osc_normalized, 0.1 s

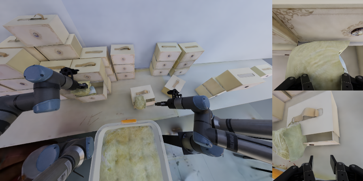R 299 -207 168, 28 48 -83, 15 -88 -46, 42. L 424 406 246, 34 4 -94, 12 -99 0, 52. Camera 89 17 785, 49 -6 -87, -5 -100 4

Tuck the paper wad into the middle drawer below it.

[0.000, 0.000, 0.000, 0.000, 0.000, 0.000, 0.04, 0.001, -0.009, 0.011, 0.000, 0.000, 0.000, 0.73]
